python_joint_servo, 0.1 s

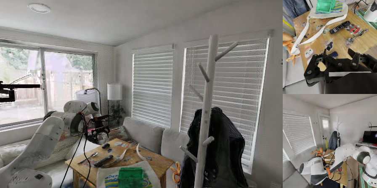R joints 32 44 14 -60 -35 70 -25, 552 297 79, -9 -66 -75, -94 31 -16, 88. Camera -48 -728 622, 70 70 -13, 71 -71 3
arm.servo_j([0.567, 0.766, 0.236, -1.054, -0.616, 1.227, -0.438])
arm.gripper.move(0.088)

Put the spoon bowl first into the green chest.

arm.servo_j([0.463, 0.526, 0.272, -1.387, -0.448, 1.406, -0.198])
